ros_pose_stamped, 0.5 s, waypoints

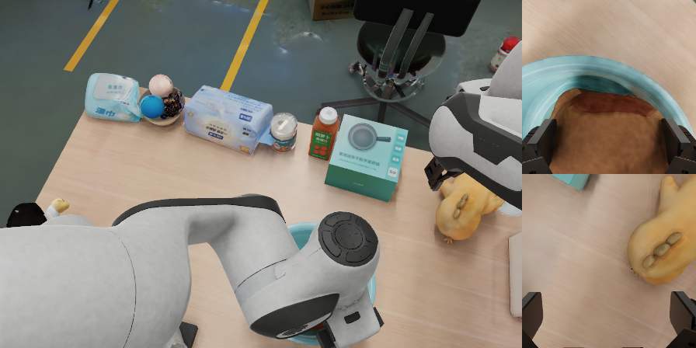R 389 -250 239, 0 0 -100, 43 -90 0, 85. L 113 -57 160, 0 -1 -100, -61 79 -1, 69. Camera -109 -14 968, 49 13 -86, 26 -97 0
right_pose: {position: {x: 0.3892, y: -0.2497, z: 0.2392}, orientation: {x: -0.975, y: -0.221, z: 0.000, w: 0.000}}
right_gripper: {position: 0.0845}
left_pose: {position: {x: 0.1130, y: -0.0570, z: 0.1598}, orientation: {x: 0.323, y: -0.946, z: 0.003, w: 0.001}}
left_gripper: {position: 0.0687}

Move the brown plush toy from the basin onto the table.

right_pose: {position: {x: 0.3892, y: -0.2496, z: 0.2393}, orientation: {x: -0.975, y: -0.221, z: -0.001, w: 0.000}}
right_gripper: {position: 0.0846}
left_pose: {position: {x: 0.1119, y: -0.0556, z: 0.3210}, orientation: {x: 0.322, y: -0.947, z: 0.001, w: -0.002}}
left_gripper: {position: 0.0285}
